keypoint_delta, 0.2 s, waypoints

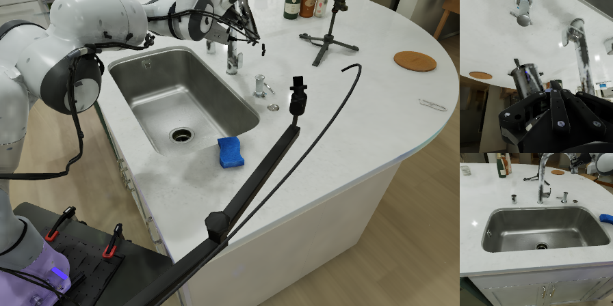R 36 436 1062, 45 64 63, -81 1 58, 0. Camera 1522, 0 70 71, 100 0 0

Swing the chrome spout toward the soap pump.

R515505507497502500497502500
